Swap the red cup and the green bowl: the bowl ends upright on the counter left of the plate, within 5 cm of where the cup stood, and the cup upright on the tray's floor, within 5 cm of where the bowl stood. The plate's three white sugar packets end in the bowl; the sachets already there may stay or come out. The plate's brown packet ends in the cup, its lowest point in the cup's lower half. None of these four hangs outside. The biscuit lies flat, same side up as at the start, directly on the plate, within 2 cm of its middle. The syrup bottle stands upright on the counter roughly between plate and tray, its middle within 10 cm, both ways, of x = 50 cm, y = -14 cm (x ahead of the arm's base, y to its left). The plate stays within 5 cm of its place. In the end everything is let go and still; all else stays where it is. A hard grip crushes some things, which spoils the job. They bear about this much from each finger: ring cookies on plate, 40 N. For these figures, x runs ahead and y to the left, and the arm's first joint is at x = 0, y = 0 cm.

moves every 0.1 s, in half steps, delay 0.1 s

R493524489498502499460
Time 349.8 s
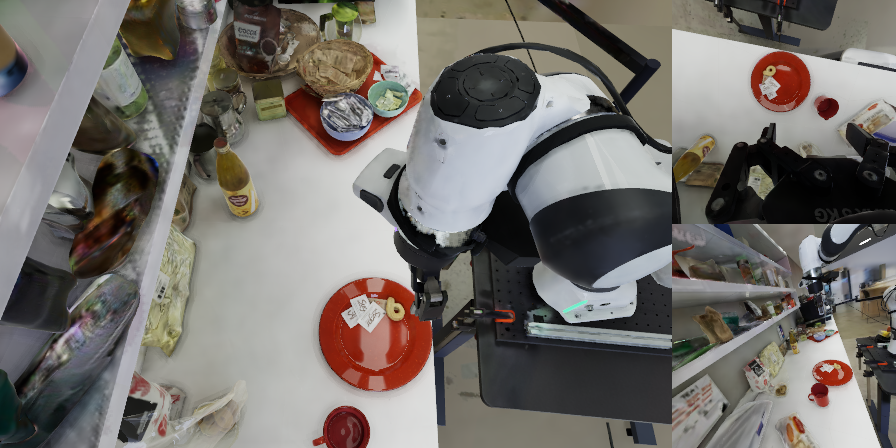C563 R524644298499600496513496401087e641570328

R488548479498502499460
R475598457494504500460
R465636437492508499460
R459666424490510498470
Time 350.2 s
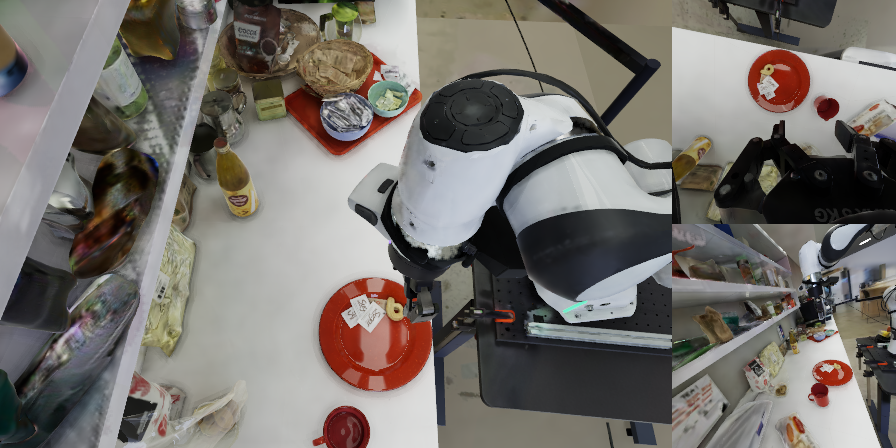C563 R522652295499600495513496401061e638570328

R455680418488510498479
R452682415488512498488
R452680415486512497500
R450680414486512497500
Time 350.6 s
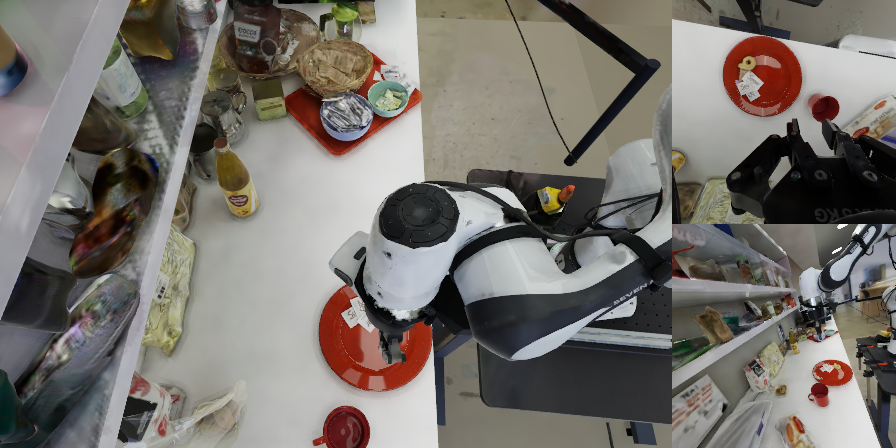C563 R517678284499600491510491401035e623570325

R450680414488512498500
R449676416488512498500
R449670418488510498500
R450648427491508497500
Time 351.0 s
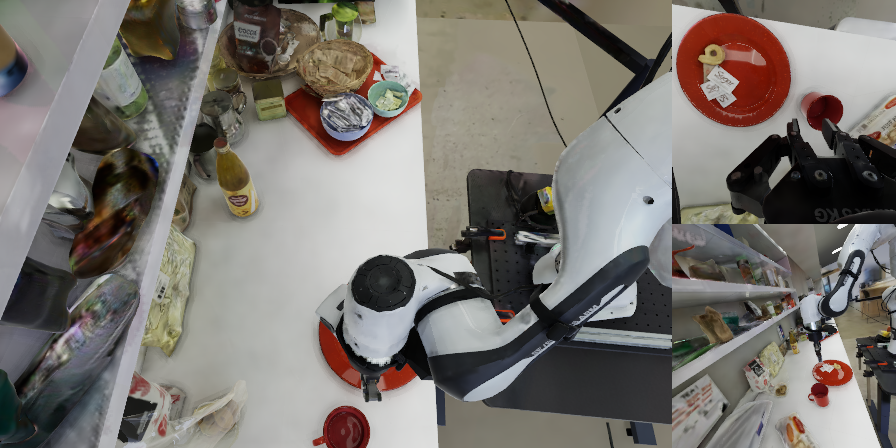C563 R512705273500599486506486401035e602575322

R452626438492506497500
R457592453496506501500
R462564465
R470534478
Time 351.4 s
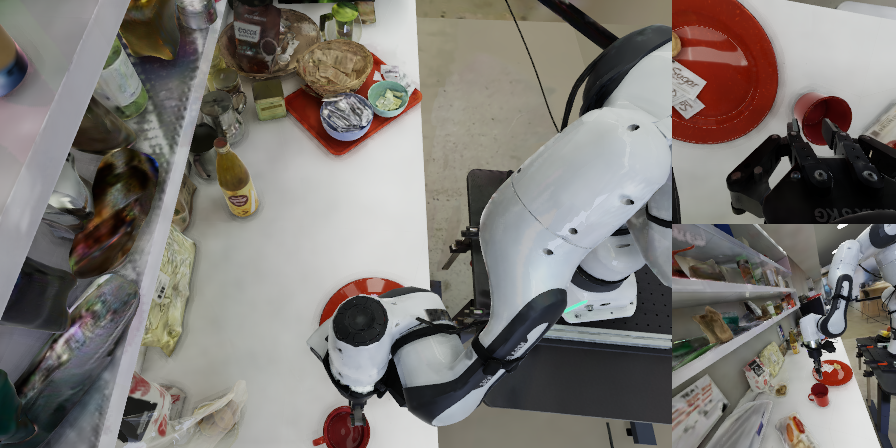C563 R508724265501598482503482402035e585583318

R476512489
R481500495
R483496500
R485496501
